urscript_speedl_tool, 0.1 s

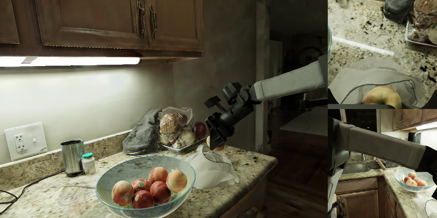R 178 272 695, -63 66 41, 54 0 84, 55. Camera 388, -1 17 99, 100 8 0

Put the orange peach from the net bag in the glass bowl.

speedl(in_tool([0.003, 0.002, -0.016, 0.00, 0.00, 0.00]), a=5)
rq_move(80)
